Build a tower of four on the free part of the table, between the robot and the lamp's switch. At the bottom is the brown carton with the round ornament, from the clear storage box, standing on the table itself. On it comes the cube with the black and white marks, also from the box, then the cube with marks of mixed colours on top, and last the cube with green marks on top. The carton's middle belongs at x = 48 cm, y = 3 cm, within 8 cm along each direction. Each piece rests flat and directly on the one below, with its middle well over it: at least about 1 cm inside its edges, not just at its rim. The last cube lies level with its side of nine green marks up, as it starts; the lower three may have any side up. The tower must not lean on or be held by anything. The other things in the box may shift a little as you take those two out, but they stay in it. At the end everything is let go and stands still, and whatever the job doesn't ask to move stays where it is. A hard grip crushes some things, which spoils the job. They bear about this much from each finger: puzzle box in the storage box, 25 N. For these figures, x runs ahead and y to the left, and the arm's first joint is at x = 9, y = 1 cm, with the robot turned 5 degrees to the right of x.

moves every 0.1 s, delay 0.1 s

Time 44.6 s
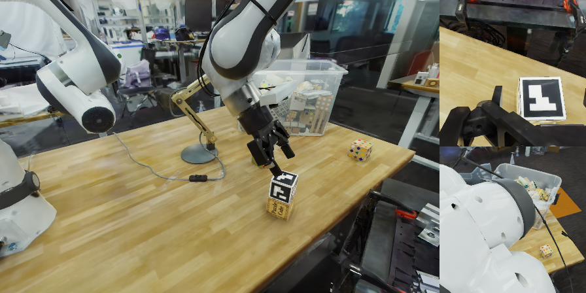C530 R542578359552578464444499417088e583447336

R531502520504502505500
R527507518504502504500
R527505517504502505500
R528503519504502505500
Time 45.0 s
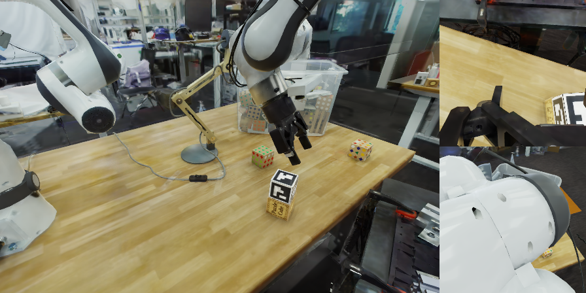C530 R554579367545583466441500420088e592442333

R529504519504502505500
R528505518504502504500
R528504519505502505500
R527504519505502505500
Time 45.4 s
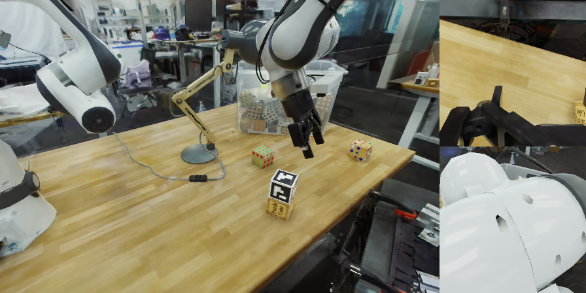C530 R567581377537588471437501422088e599439331

R528504518504502505500
R528505519504502504500
R527504519504502504500
R528504518504502504500
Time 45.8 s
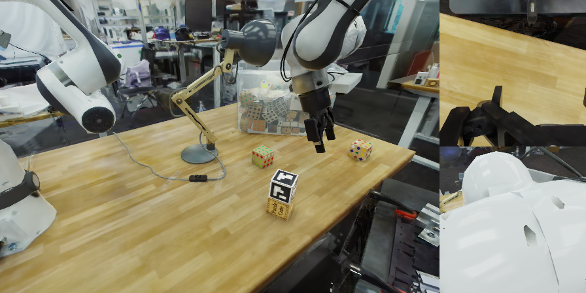C530 R577582384531592475435502424088e604437330

R528504519504502505500
R528504519504502505500
R528504518504502505500
R527504518505502504500
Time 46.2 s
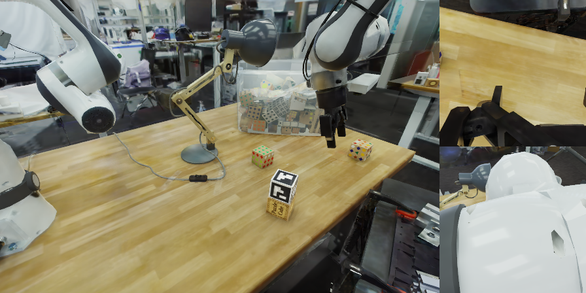C530 R588584393524595479432501427088e608437330

R527504518505502504500
R528504519504502504500
R528504519504502505500
R527505519504502505500
